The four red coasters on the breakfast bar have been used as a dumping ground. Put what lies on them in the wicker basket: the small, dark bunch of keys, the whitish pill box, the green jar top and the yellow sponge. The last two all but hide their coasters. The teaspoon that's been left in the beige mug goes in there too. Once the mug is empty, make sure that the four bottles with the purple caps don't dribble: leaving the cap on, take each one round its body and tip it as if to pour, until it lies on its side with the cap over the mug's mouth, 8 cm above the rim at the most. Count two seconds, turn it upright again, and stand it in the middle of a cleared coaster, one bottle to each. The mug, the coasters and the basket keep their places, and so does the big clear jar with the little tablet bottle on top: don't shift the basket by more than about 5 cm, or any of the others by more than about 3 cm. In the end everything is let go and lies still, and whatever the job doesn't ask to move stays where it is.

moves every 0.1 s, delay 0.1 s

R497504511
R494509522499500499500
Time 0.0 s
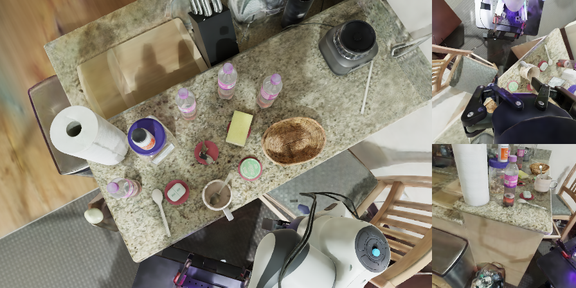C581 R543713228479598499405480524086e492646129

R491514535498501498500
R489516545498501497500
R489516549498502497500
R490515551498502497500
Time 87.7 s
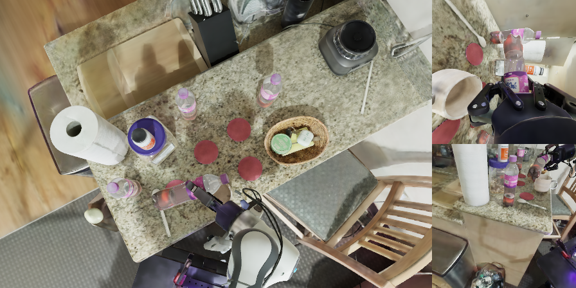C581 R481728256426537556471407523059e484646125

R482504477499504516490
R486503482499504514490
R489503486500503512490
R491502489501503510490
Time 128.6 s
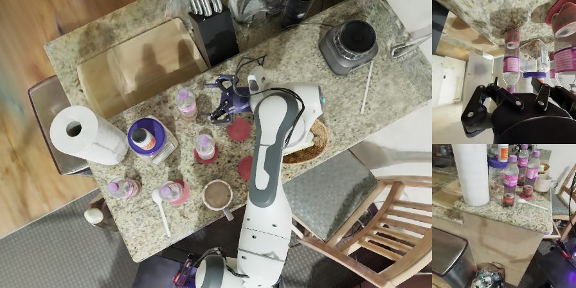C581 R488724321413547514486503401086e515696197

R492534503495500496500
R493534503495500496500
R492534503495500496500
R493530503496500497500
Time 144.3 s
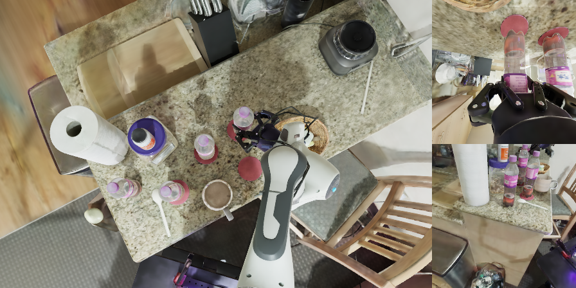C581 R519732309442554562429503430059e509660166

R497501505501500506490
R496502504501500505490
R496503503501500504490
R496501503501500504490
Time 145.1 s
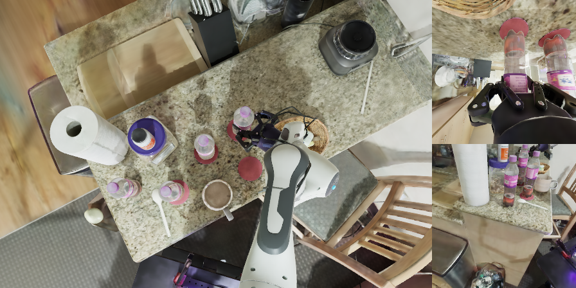C581 R519736310441553561428500430058e511661168

R497495503502500503490
R497495503502500503490
R498497502
R499498501
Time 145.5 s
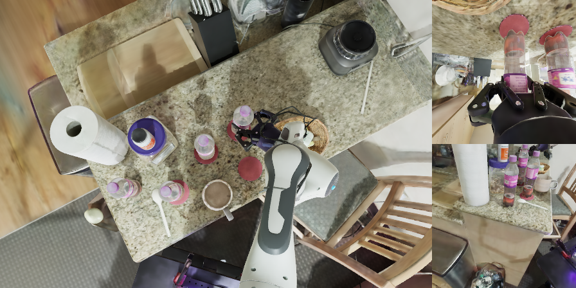C581 R519735310440551562428500431058e511661168

hold
hold
hold
hold
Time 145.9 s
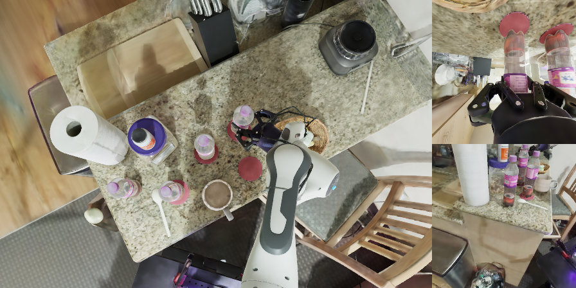C581 R518734311440550562428499431058e511662168

hold
R498504500
R498508500
R498511501
R499510500
R499510500
R499510500
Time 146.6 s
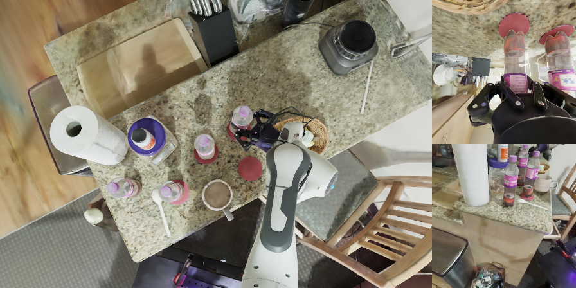C581 R518736311439549562429499430058e512662169

R499508500
R500508500
R500508500
R500506500
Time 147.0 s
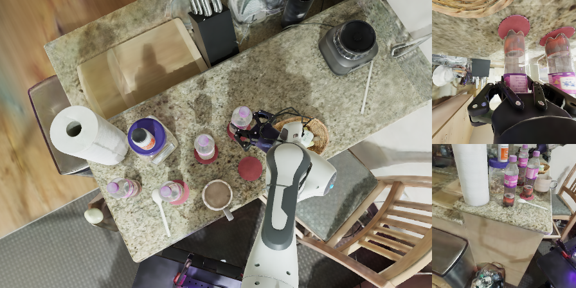C581 R518738311438549562429499430058e512663169

R500505500
R501504500
R501503500
R501503500
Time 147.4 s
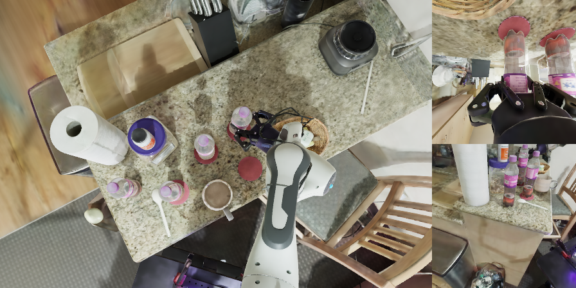C581 R518739311438549562429499430058e513663170

R500503499
R499503499500500499528
R498503498500500499528
R498502499500500499528
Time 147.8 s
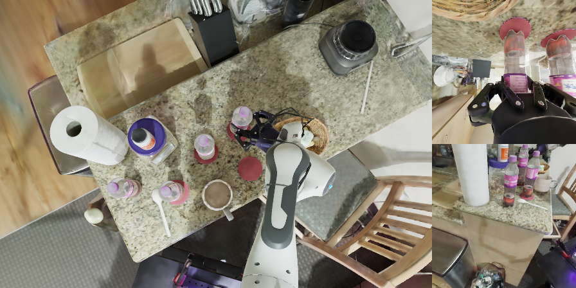C581 R518739311439549562428500430062e513663170

R499502498499500499521
R499502498499500499513
R500502497499500499505
R501502497
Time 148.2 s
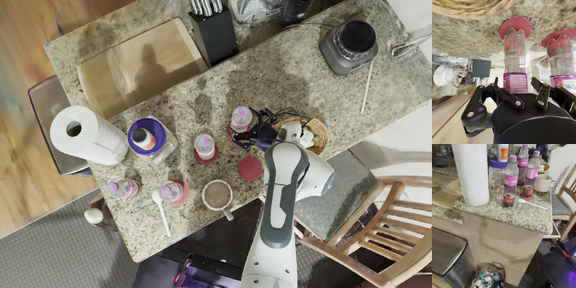C581 R518739312439549562428500430086e512663170

R501501497
R501500497
R501500498
R501499498
hold
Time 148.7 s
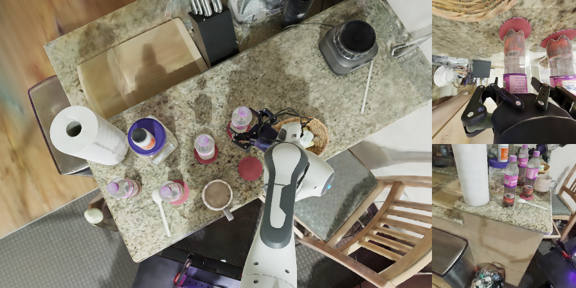C581 R518740311440550562428500431086e512663170

hold
hold
hold
hold
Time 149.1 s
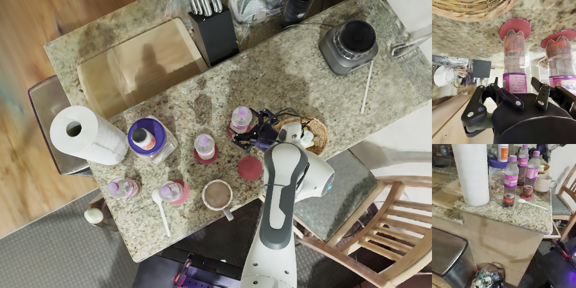C581 R518739311440550562428500430086e512663169

hold
R507494492
R514488485
R522481476
R526475469
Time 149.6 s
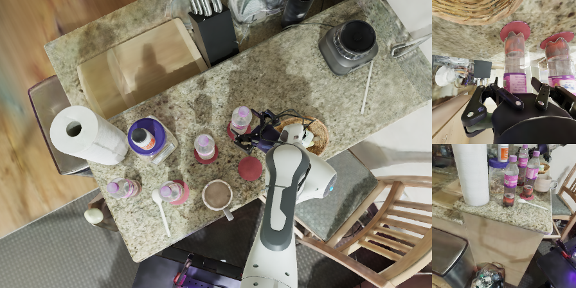C581 R520739310441551562428501431086e512662168

R519479474
R511480468498501502500
R503482463497502501500
R498486469497501501500
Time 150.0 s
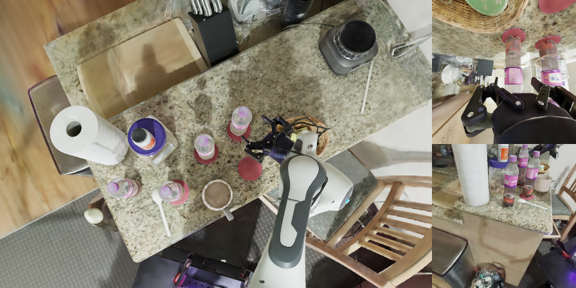C581 R527732302442551563427501432086e510658163

R490486464497502501500
R484487460496504500500
R479487455495505500500
R483489464496504500500
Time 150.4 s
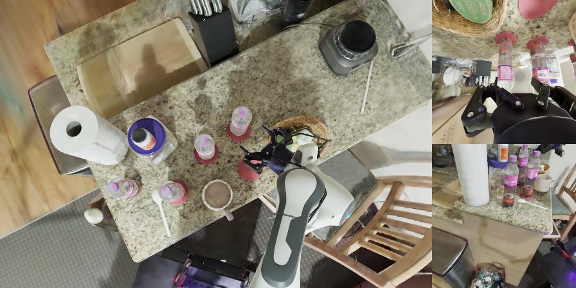C581 R525729293443554562426499433086e505654156

R481488464496506500500
R479490463496507499500
R476491461496508499500
R479492469497507499500
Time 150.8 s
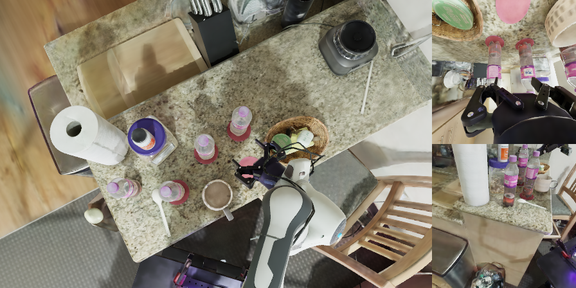C581 R520726284446557562424497436086e497649148

R475491469497507499500
R472491469497507499500
R469491467497507499500
R474492474498506499500
